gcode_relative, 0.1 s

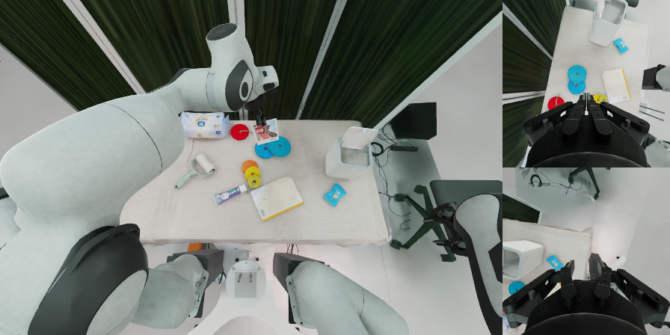R 189 -545 300, 0 0 -100, -98 -22 0, 50. L 536 -29 309, 0 -31 -95, -97 -22 8, 2. Camera 129 -9 889, 36 2 -93, 5 -100 0

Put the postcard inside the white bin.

T1 G91 G1 X0.0 Y0.0 Z0.0 A0.0 B0.0 C0.0 S50.0
T2 G91 G1 X-3.2 Y-27.9 Z4.2 A0.8 B-1.8 C-2.8 S0.0
